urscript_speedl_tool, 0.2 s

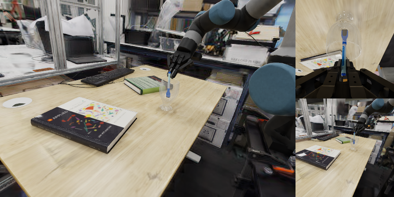R 122 165 632, -42 78 -46, 73 0 -68, 9. Camera 337, 5 42 91, 99 -11 0

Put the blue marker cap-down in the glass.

speedl(in_tool([0.008, 0.000, 0.009, 0.00, 0.00, 0.00]), a=5)
rq_move(254)
